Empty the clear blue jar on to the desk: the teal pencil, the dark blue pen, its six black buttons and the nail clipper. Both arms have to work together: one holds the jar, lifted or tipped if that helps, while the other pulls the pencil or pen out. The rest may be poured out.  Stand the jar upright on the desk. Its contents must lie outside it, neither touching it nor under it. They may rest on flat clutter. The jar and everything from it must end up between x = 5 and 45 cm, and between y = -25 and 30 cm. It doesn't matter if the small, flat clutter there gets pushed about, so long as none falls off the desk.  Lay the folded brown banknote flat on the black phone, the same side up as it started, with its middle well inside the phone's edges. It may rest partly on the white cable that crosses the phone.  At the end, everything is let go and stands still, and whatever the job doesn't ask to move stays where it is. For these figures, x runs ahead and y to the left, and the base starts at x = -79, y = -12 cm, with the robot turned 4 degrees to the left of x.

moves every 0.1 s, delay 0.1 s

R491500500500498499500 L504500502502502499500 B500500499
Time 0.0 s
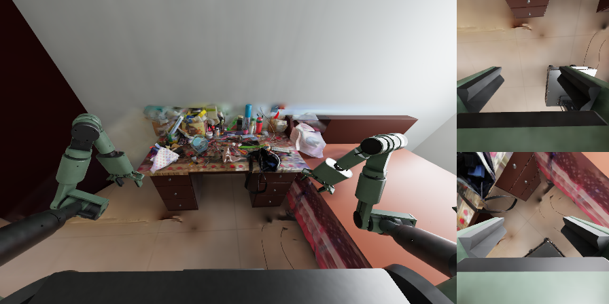C538 R610643352496596529572523434077e634631303 L385641345499600498600501500076e356617310 E500539

R483499500500496499500 L510498505506505497500
R465500499500493498500 L517498509511509494500e480496490
R451500498500491497500e479495520 L523497512514512492500e475497485
R441500498500488496500e473492524 L527497513516515492500
R437500498500486495500 L530497514518516491500
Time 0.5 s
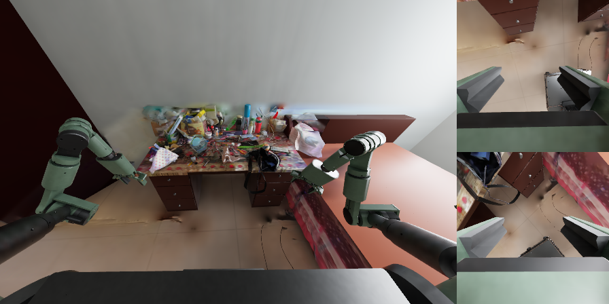C538 R590644350497596528580519444077e624630309 L393640350510598518598493483076e350619303 E500539

R434500498500487495500 L531497514519515490500
R434500498500487495500 L531497515519515489500
R434500497500487495500e456488520 L531497514518516489500
R434500497500488496500e457485518 L530497513518515490500
R434500498500487495500 L531497513519515490500
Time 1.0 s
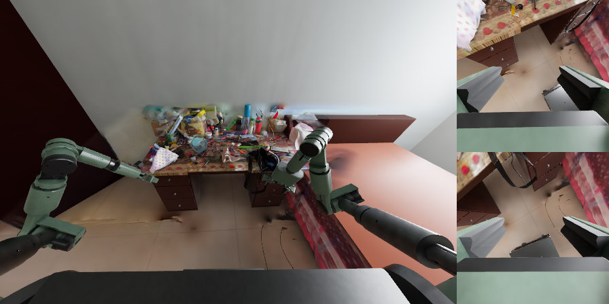C538 R556645348499596527592512463077e600626318 L409639358536583542586487451076e347629286 E500539

R434500498499487495500 L532497513519515489500
R434500497499487495500 L531497513518515489500
R434500497500487495500 L531497513518515489500
R440500498500488496500 L529496511516513490500
R446500498500489496500 L526497510514512491500
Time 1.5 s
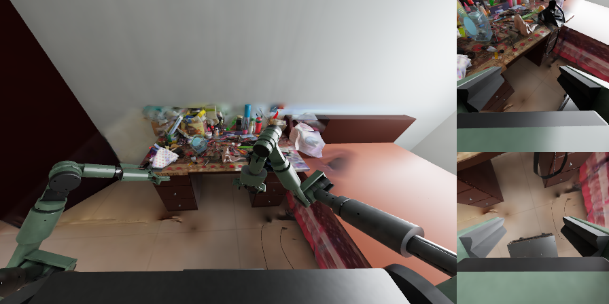C538 R522647346501597525599503484077e577619320 L424638365563558552566496425076e351639268 E500539

R462499499500493497500 L519497507510509493500
R476498499500495498500 L513497505506505495500
R490498501e490498497 L508497503503503498500
R497499501e496501497 L504497501
L502497500
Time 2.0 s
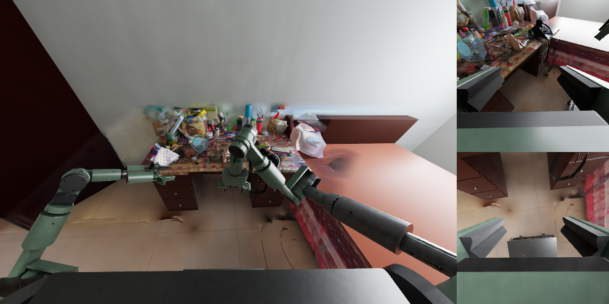C538 R510646345502597526600500493077e567615320 L430638367571548551559499419076e354642263 E500539

R501499502 L502498500
R501499502 L502498501
R501499501 L501498501
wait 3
B505501500
B510502500
B515502500
